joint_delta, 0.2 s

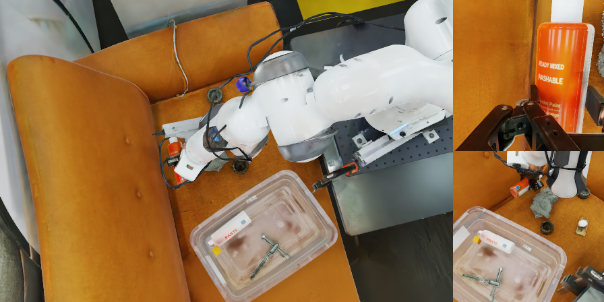R joints 8 81 -17 -97 -29 199 -56, 598 -45 93, 35 -8 -93, -94 -6 -35, 49. Camera 516 240 1499, -5 -20 -98, -97 24 0

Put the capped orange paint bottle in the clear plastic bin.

R552354489323514482536461
